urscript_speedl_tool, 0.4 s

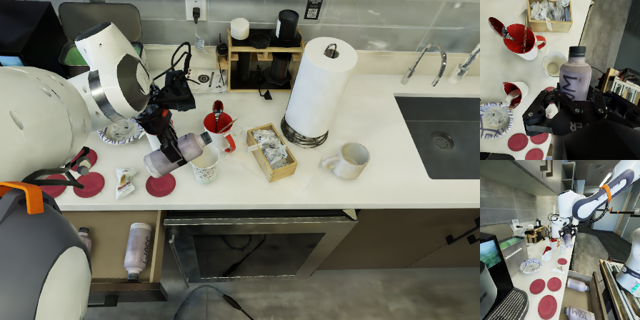R -118 659 465, 34 94 -8, 30 -19 -94, 63. Camera 1047, 4 82 56, 100 -5 0

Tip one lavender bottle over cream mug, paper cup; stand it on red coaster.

speedl(in_tool([-0.018, -0.004, 0.015, -0.01, -0.83, -0.17]), a=5)
rq_move(187)
